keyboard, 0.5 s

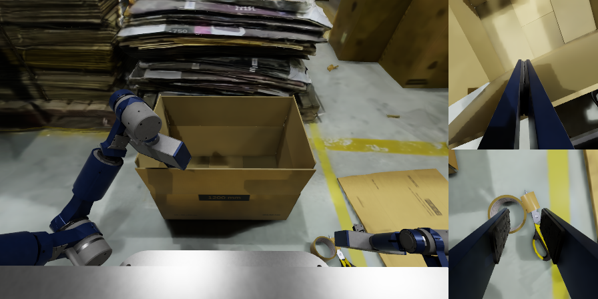R 433 780 248, 5 96 29, 99 -1 -15, 34. L -155 544 400, 11 97 22, 91 -1 -42, 0. Base. Camera 924, 0 75 66, 100 0 0

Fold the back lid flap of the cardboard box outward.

L> a5 f16 s75 i9 l4 B 0 0 0.1
